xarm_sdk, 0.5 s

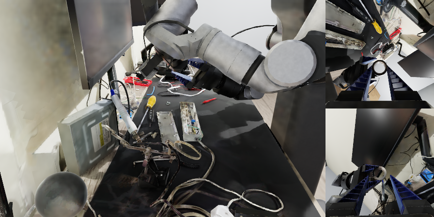R 355 -65 199, 88 19 42, 47 -42 -78, 65. L 377 -55 210, 6 -82 -57, 68 -39 63, 43. Camera 337 750 406, 8 -91 -41, -100 -9 -1
right.set_servo_cartesian([355.4, -64.7, 199.5, -61.4, -27.5, -91.9])
right.set_gripper_position(535)
left.set_servo_cartesian([377.0, -54.7, 210.1, 132.4, 32.1, 29.8])
left.set_gripper_position(356)

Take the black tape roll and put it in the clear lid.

right.set_servo_cartesian([370.9, -61.8, 206.3, -61.6, -27.5, -91.9])
right.set_gripper_position(543)
left.set_servo_cartesian([376.9, -54.7, 210.0, 132.4, 32.2, 29.8])
left.set_gripper_position(0)
